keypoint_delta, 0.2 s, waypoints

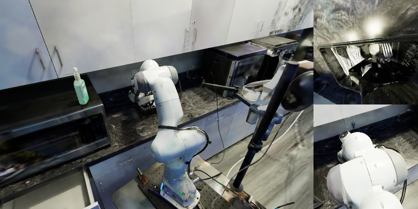R -52 849 1155, 32 93 16, -92 35 -19, 9. Camera 1071, 0 57 82, 100 -1 0

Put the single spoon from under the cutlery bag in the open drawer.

R499496495494502497510496500
